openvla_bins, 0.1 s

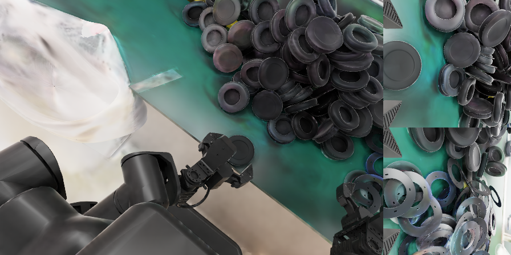R 490 197 714, 59 -26 76, 68 67 -29, 108. L 132 66 754, 54 -26 80, 66 72 -22, 108. Camera 793, 0 -29 -96

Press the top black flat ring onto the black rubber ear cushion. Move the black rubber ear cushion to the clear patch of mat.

128 128 128 128 128 128 255 127 128 129 128 127 129 255
